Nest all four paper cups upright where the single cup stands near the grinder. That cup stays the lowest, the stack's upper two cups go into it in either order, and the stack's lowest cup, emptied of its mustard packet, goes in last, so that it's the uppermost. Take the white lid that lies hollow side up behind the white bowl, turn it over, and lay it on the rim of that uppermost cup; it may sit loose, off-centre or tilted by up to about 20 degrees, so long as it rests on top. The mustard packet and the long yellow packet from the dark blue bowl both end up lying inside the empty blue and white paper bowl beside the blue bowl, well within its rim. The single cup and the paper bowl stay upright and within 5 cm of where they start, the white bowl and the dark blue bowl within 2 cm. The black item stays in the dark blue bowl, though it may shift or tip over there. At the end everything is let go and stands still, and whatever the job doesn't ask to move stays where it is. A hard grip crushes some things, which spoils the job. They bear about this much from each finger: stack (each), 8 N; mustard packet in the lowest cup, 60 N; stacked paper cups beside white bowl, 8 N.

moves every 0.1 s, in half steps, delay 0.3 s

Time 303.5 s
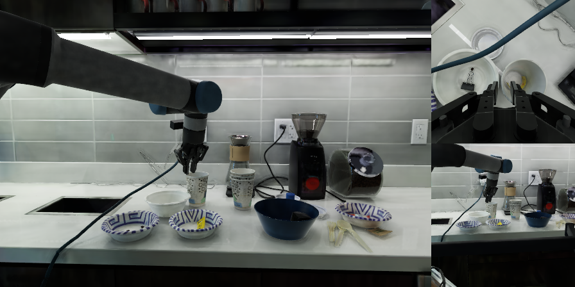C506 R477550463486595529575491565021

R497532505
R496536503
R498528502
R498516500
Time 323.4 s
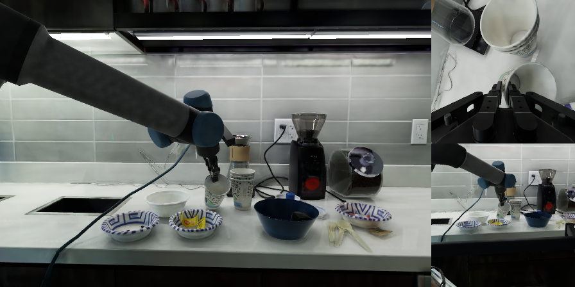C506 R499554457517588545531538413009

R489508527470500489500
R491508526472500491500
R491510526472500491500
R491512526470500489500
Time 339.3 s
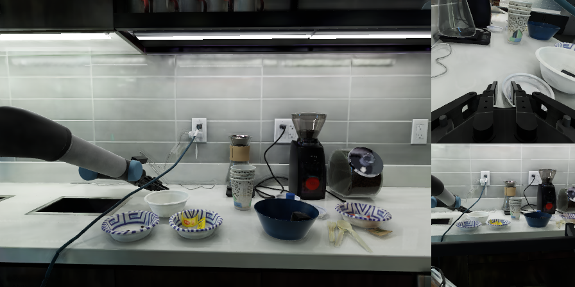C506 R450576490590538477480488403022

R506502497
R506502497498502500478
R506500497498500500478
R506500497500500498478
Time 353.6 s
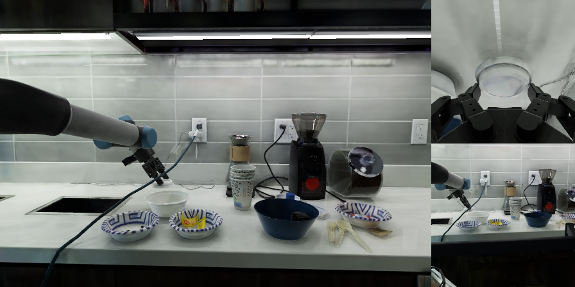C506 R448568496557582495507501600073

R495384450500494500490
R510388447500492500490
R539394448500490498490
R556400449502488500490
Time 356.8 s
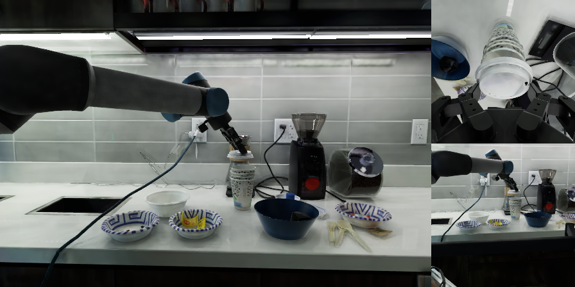C506 R525533462557582509485500599073

R500504502
R500506502
R500506502
R500504502
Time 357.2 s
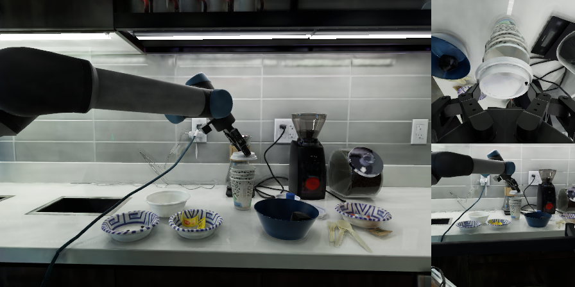C506 R526534462557582509485500599073

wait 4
R498514502
R499524504
R499532506
R499526506
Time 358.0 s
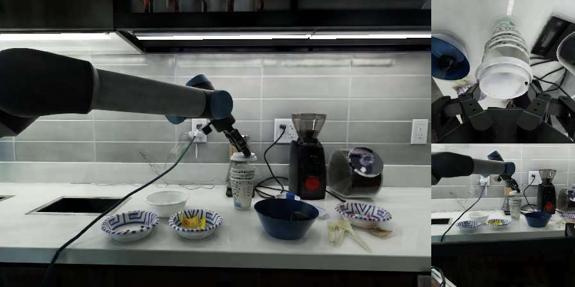C506 R526534462556582509485500599073

R497524505
R496520503
R496522501
R496516501
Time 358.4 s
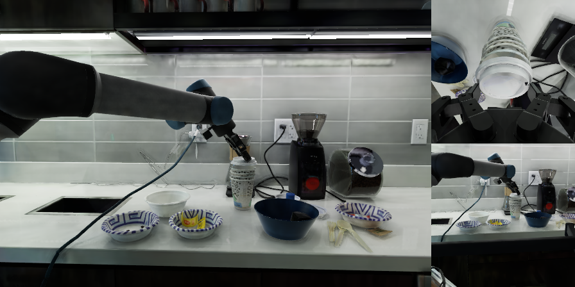C506 R527538462556582509485500599073

R496510501
R498504502500500500514
R498504502500500500512
R498502500500500500512
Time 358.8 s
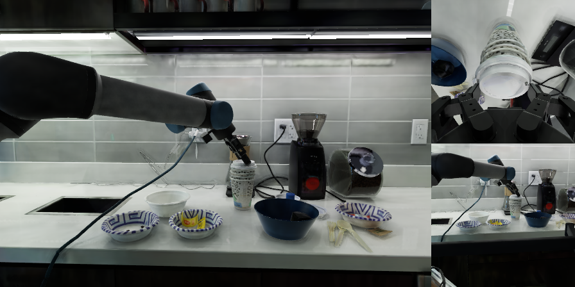C506 R526541463556582509485500599073

R498500500500500500509
hold
hold
hold
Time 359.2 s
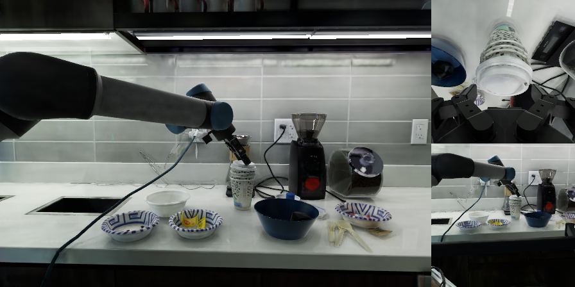C506 R526542463556582509485500599085

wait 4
R492476500
R483456497
R475426497
R471414495
R473418497
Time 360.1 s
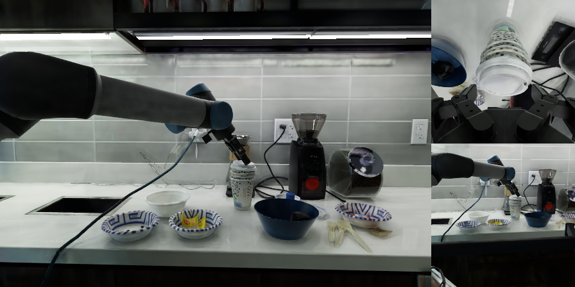C506 R526540463556582509485500599085

R477434496
R489462498
R496480499
R500494500
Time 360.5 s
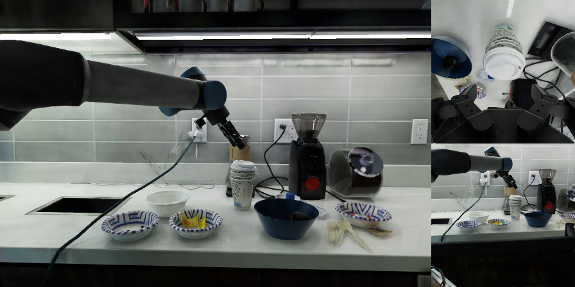C506 R521527462556582509485500599085

R500496498
R500496498
hold
hold
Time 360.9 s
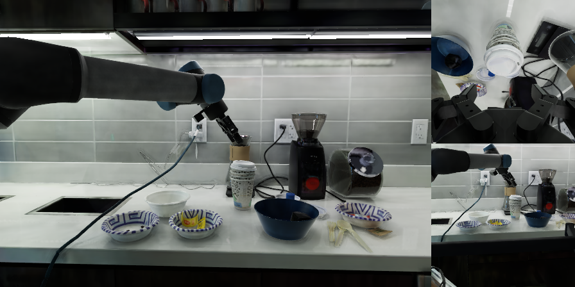C506 R520524462556582509485500599085

hold
hold
hold
hold
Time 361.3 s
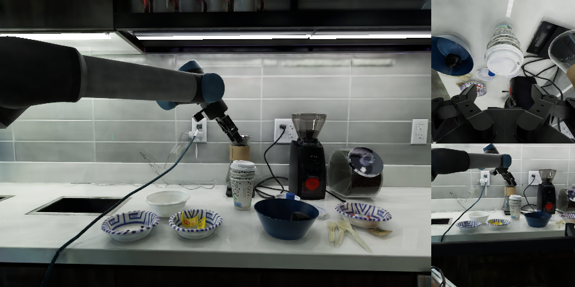C506 R520524462556582509485500599085

hold
hold
hold
hold
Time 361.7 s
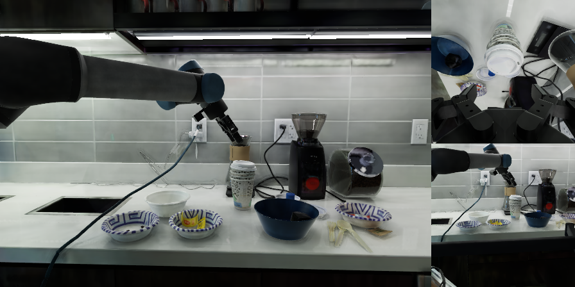C506 R520524462556582509485500599085

hold
hold
hold
hold
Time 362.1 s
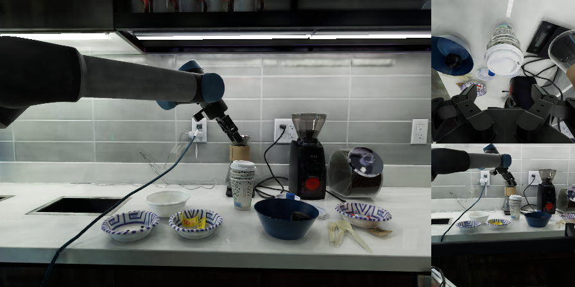C506 R520524462556582509485500599085

done
